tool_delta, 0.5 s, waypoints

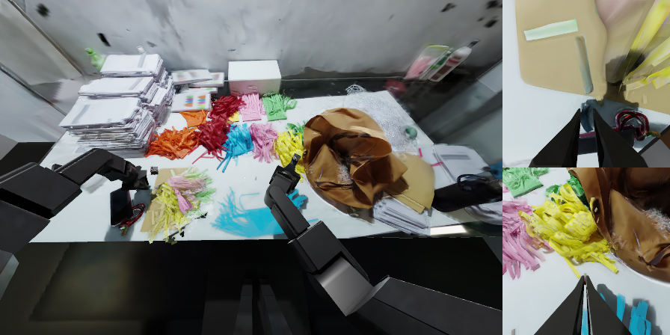R 174 574 296, 41 67 62, 84 -1 -55, 3. L -485 607 242, 3 100 -3, 34 -4 -94, 20. Base. Camera 641, 0 87 49, 100 0 0

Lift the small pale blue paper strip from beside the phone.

R451421470532498472497 L557491463501498443496 B500500500
